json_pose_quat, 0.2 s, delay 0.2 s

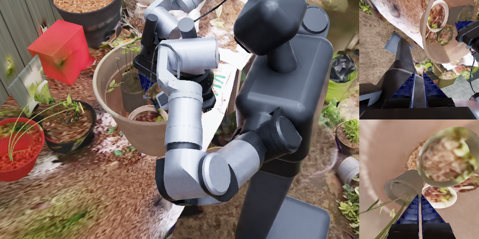R 445 -13 207, 20 12 -97, -97 14 -19, 7. L 181 119 418, 1 -34 -94, 70 -67 25, 23. Camera -43 785 1269, 24 -55 -80, -92 -40 -1
{"right": {"position": [0.445, -0.013, 0.207], "rotation": [0.118, -0.657, 0.744, -0.021], "gripper": 0.007}, "left": {"position": [0.181, 0.119, 0.418], "rotation": [0.160, 0.913, 0.371, -0.061], "gripper": 0.023}}

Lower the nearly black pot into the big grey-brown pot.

{"right": {"position": [0.444, -0.014, 0.200], "gripper": 0.000}, "left": {"gripper": 0.022}}
